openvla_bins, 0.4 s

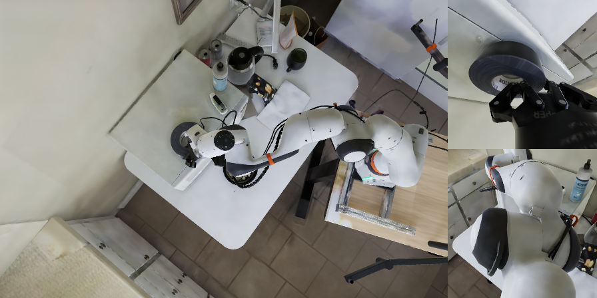R -159 17 1291, -48 13 87, -8 98 -19, 44. Camera 1620, 1 -17 -99

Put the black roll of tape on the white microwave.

128 128 128 128 128 128 14
